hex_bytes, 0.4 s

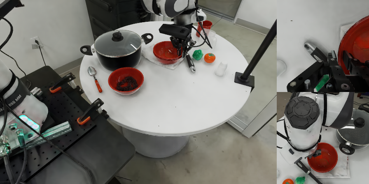R 200 505 684, 9 99 -8, -72 12 68, 21. Camera 576, -3 75 66, 100 3 0

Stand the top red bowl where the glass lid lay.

8067FF7EF800800800C1C
